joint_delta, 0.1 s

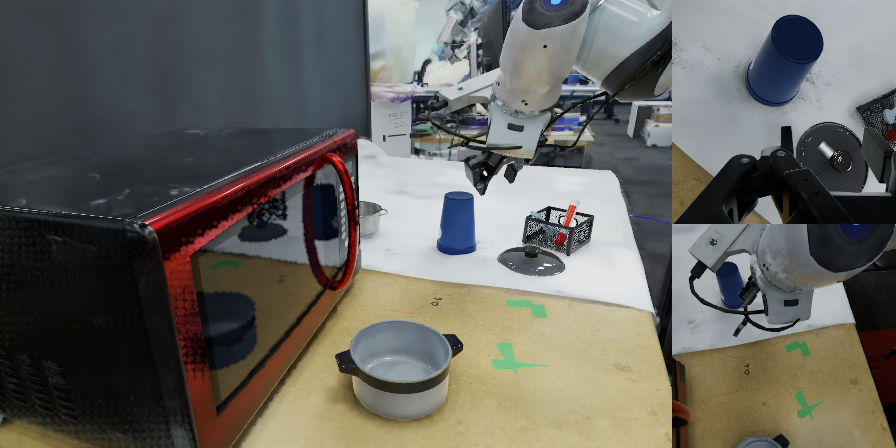R joints 0 30 -16 -122 -88 161 -79, 595 -192 177, 34 -53 -78, -56 -78 28, 55. Camera 316 577 394, 61 -71 -35, -77 -64 -4

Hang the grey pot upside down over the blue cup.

R482476526475527567363501
